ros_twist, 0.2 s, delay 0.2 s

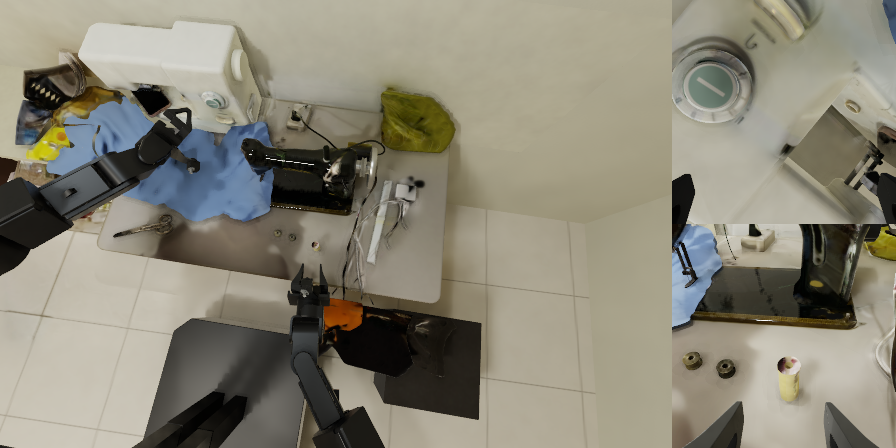R 418 -299 92, 93 12 -34, 12 -99 -1, 43. L 736 109 189, 92 -3 -40, -26 71 -65, 100. Camera 328 -378 891, 27 4 -96, 15 -99 0

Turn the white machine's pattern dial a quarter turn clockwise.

right_twist: {linear: {x: 0.000, y: 0.000, z: 0.000}, angular: {x: 0.00, y: 0.00, z: 0.00}}
right_gripper: {position: 0.044}
left_twist: {linear: {x: 0.005, y: 0.010, z: 0.012}, angular: {x: 0.00, y: 0.00, z: 0.00}}
left_gripper: {position: 0.100}
